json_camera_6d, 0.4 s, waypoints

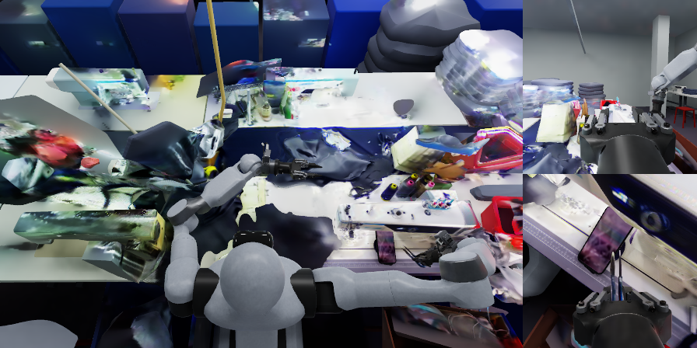R 674 369 1191, -15 35 93, 81 -49 31, 21. L 244 -11 1142, 98 10 -15, -17 80 -57, 43. Camera 1298, 0 -54 -84
{"right": {"position": [0.674, 0.369, 1.191], "rotation": [-0.563, -0.800, 0.208, 0.813, -0.490, 0.314], "gripper": 0.021}, "left": {"position": [0.244, -0.011, 1.142], "rotation": [-0.060, -0.586, -0.808, -0.166, 0.804, -0.570], "gripper": 0.043}}

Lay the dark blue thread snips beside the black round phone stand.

{"right": {"position": [0.512, 0.374, 1.189], "rotation": [-0.608, -0.772, 0.187, 0.776, -0.528, 0.344], "gripper": 0.009}, "left": {"position": [0.244, -0.011, 1.142], "rotation": [-0.059, -0.585, -0.809, -0.168, 0.805, -0.569], "gripper": 0.044}}
